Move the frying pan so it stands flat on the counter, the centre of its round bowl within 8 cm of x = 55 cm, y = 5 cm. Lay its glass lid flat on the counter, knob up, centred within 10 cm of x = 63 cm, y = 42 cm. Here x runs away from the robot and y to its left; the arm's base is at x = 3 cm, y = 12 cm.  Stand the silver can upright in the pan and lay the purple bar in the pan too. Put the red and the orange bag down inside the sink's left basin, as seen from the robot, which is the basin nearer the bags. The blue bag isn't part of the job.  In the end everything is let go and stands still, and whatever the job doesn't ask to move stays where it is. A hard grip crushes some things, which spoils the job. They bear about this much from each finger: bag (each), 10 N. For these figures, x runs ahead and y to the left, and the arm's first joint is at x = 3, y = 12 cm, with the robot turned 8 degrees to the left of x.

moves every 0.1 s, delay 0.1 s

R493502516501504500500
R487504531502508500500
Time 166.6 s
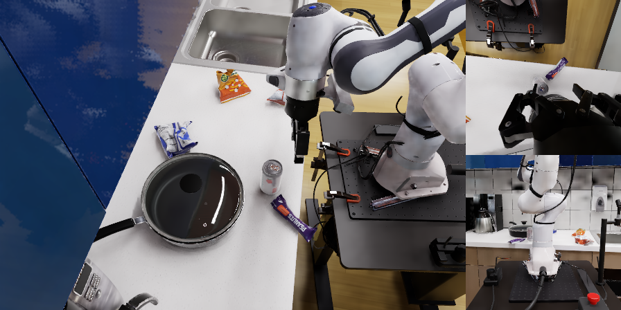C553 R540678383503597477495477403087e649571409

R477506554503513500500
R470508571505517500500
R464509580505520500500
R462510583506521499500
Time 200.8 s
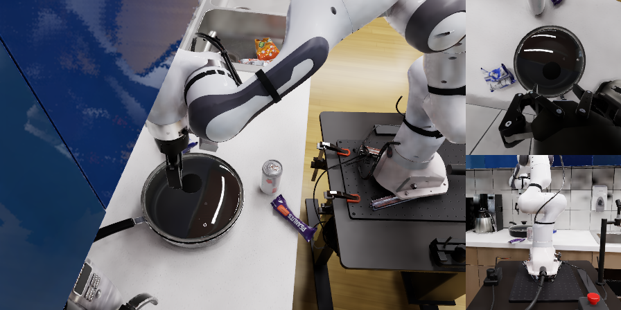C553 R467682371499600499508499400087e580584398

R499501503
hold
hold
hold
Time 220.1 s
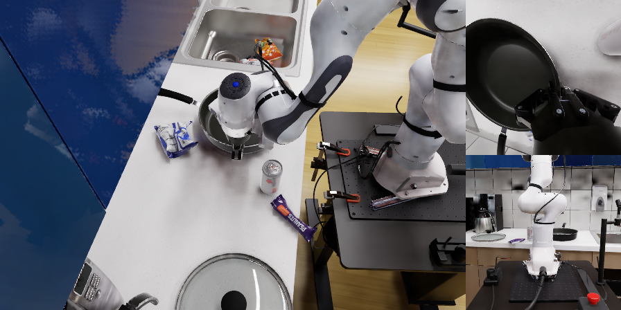C553 R505720418504597523490524403022e590578405

R501496502500500502518
R502496501500500501509
R504497500
R504497499
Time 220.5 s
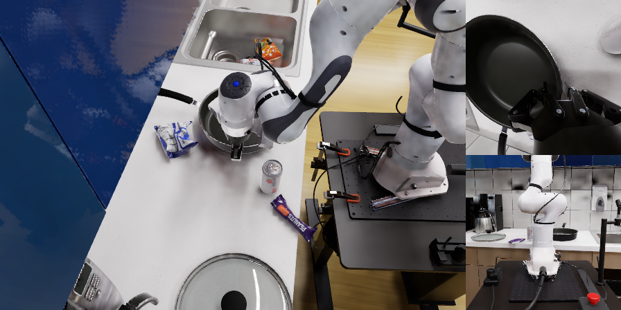C553 R504720418503597523490524403045e589578405

R504496499
R503496499
R502496500
R501498500
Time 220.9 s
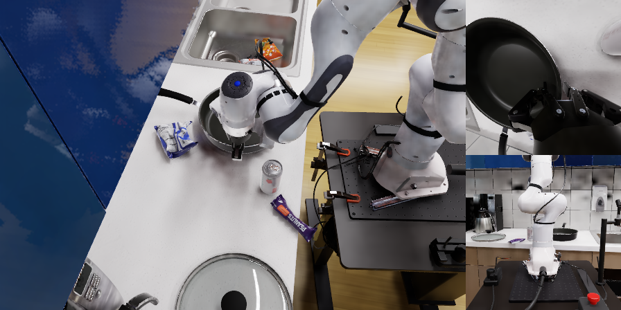C553 R505720418503597523490523403045e590577405

hold
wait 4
R499482497
R499463495
R500441490
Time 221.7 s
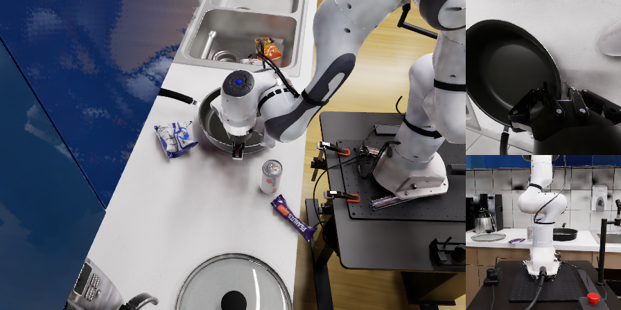C553 R505718418502597523490523403045e592576405

R502424486
R511422471497505499500
R521427459495509499500
R535447441492519500500
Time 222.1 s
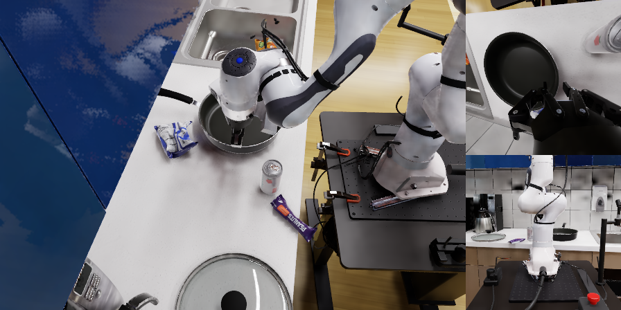C553 R505699416502597524487524404045e604572405

R545465428489527501500
R554485419488533502500
R559497416488535502500
R558506419489535503527
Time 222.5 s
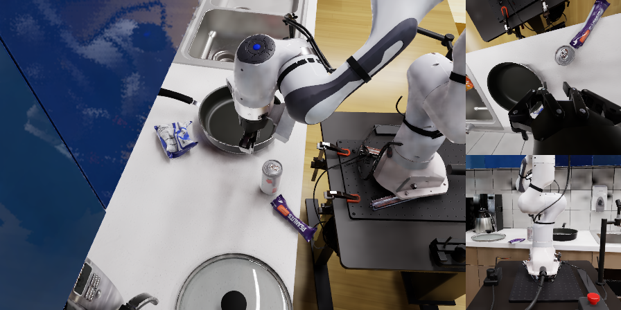C553 R515688396503599514461514409045e618569405

R556510421489534504527
R545511434491529505525
R536511446492524505516
R523506466494516504507
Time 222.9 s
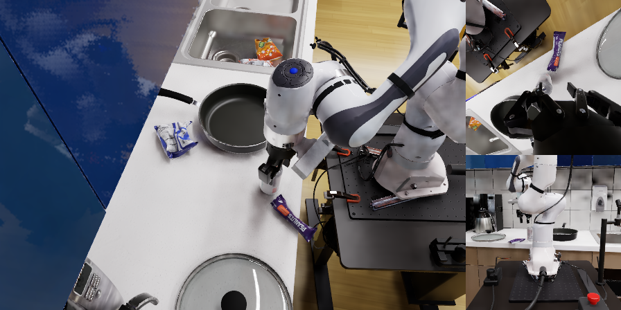C553 R530691375502600505434506425069e628568404

R512503480496509502500
R505499489496504501500
R502498491497502500500
R501498491497502500500
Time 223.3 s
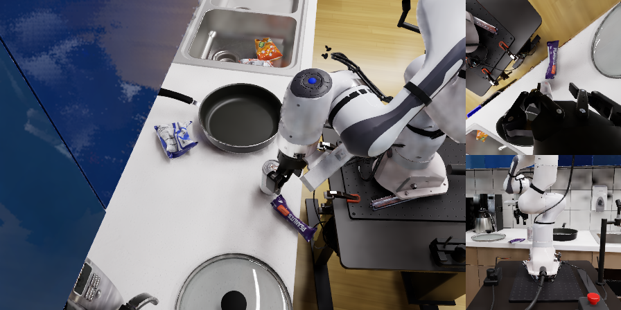C553 R534693370500600503427502432072e631568404

R501498491497501500500
R501498492
R501499494
R501499496
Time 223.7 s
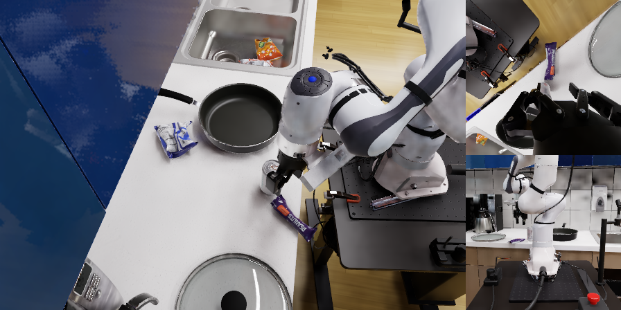C553 R534692369500600501426501433072e631568404

R501500498
hold
hold
hold
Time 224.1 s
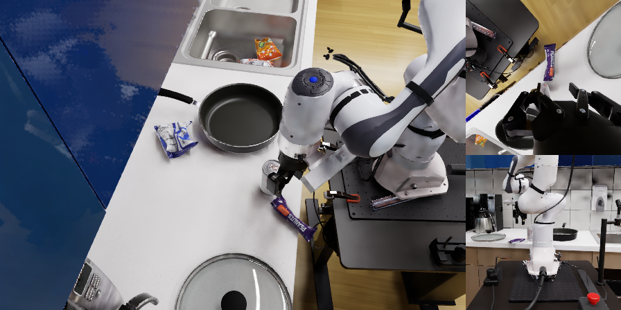C553 R535692368500600501426501433072e632568404

hold
R506515495
R512531489500500500500
R517546484500501499500
R519556481
R514558484501503499500
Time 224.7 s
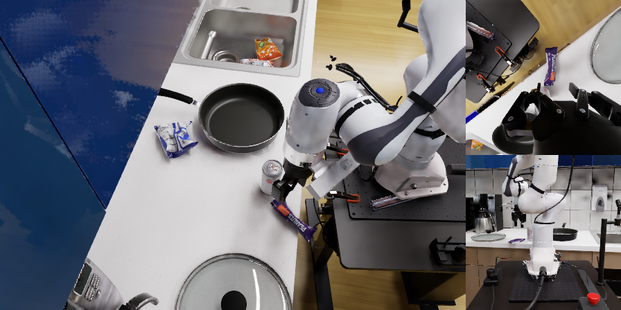C553 R538699365499600500427499432072e629568403

R508557488500503499500
R503549493501503498500
R499542496501503498500
R496534497501502499500
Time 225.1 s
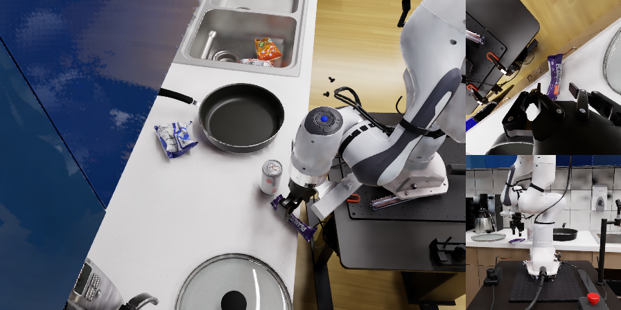C553 R542714362499600499426499433072e619569399

R495529498
R495520499
R496513500
R495508501
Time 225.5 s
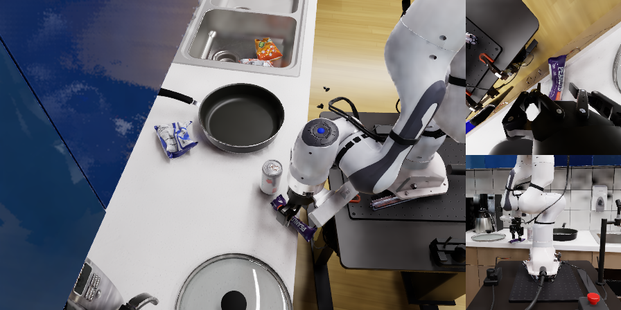C553 R542721361500600499426499433072e612570397

R495505501
R494504501502502499460
R495504501502502499460
R495504500501502499460
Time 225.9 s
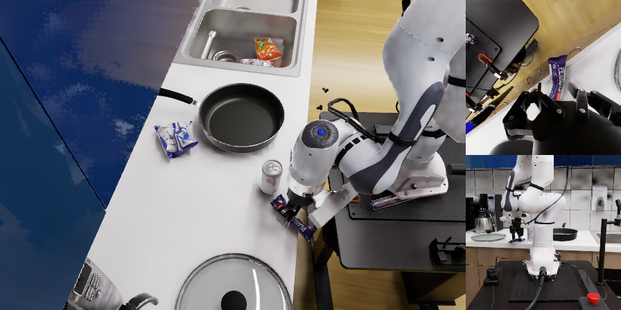C553 R542721361500600500426499433065e611570397

R496504500501501499460
R498502500501501499460
R499501500500500499460
R501500500500500499467
